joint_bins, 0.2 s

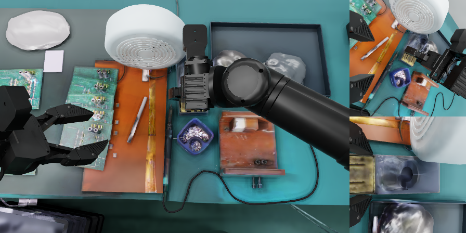R joints -79 -24 92 -74 -140 32 -62, 547 -54 33, 26 1 -97, 5 -100 0, 74. L joints -91 82 -83 -132 82 50 -14, 406 153 203, 34 -57 -75, -86 -51 0, 60. Camera 273 -3 753, 28 0 -96, 1 -100 1

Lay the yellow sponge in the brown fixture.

129 129 129 129 129 128 130 174 128 128 128 128 128 128 128 142
